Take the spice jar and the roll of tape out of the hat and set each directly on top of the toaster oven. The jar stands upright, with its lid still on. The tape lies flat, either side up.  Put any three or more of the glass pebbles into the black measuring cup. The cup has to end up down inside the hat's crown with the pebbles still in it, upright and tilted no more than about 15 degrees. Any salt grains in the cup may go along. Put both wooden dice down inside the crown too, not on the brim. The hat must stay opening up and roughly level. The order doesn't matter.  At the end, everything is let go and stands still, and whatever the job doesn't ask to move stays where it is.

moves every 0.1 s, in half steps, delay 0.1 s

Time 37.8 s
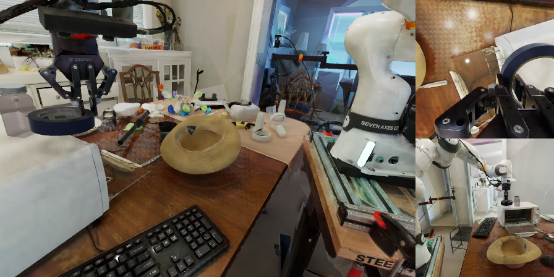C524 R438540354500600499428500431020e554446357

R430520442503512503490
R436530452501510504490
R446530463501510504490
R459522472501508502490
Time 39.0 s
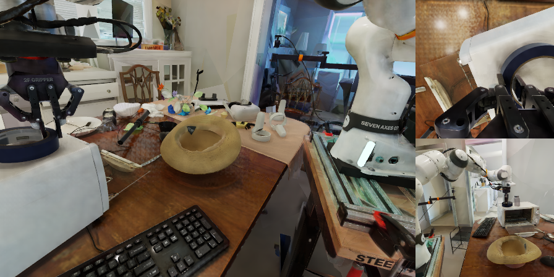C524 R426548343499600499425498434020e545464358

R503498495502506496517
R503496495500506497517
R499496496502506499517
R499500496502508499510
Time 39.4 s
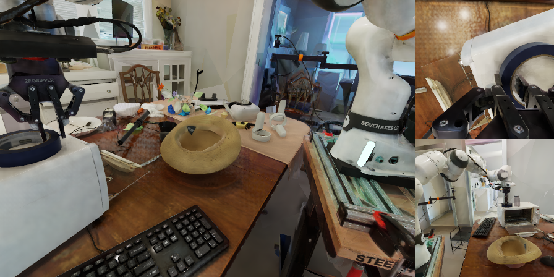C524 R426548343500600499425499434031e545464358

R500500494502508499500
R502502496502506499500
R500502497
hold
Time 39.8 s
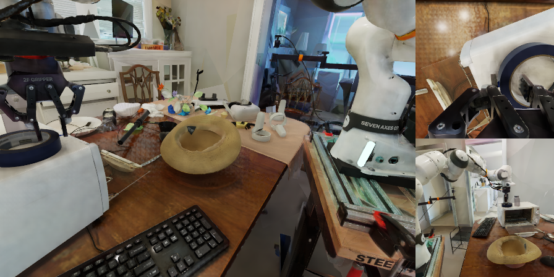C524 R427548343500600499424499435036e545464358

hold
hold
hold
hold
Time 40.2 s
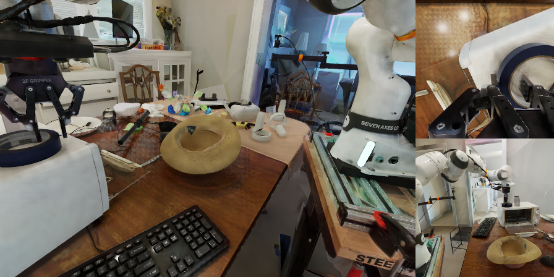C524 R426548342500600499423500436036e544465358

hold
hold
hold
hold
R507484502500500497500
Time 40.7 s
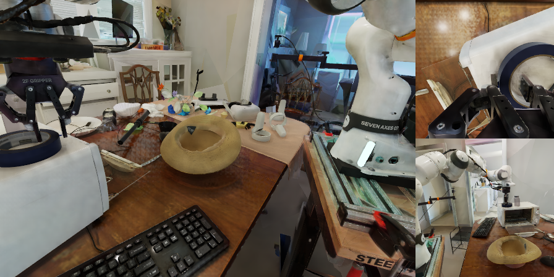C524 R426548343500600500423500436036e544465358

R513470502502500496500
R513454512
R510440520500498500500
R517454549497496503500
